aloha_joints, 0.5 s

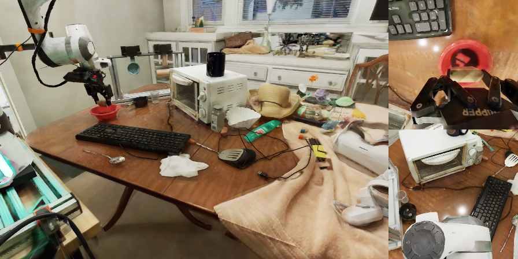R joints 34 26 0 -134 -16 168 33, 430 314 79, 12 3 -99, -29 96 -1, 74. Camera 11 -654 417, 66 60 -46, 66 -75 -3
[0.600, 0.461, 0.007, -2.347, -0.277, 2.933, 0.572, 0.83]

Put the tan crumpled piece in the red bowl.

[0.637, 0.579, -0.029, -2.306, -0.289, 3.011, 0.598, 0.37]
